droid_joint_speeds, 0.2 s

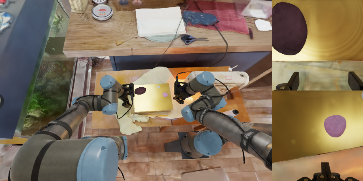R joints -62 -75 -151 -35 103 -52, 301 -229 49, 5 28 -96, 99 -16 0, 0. L joints -90 -84 -146 -40 71 88, 311 84 37, 0 -34 -94, -100 -2 1, 80. Camera -23 42 940, 41 0 -91, -5 -100 -2

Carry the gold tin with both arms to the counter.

[0.03, -0.14, -0.04, 0.19, 0.00, 0.04, 1.00, -0.05, -0.13, -0.01, 0.17, 0.00, -0.06, 0.08]
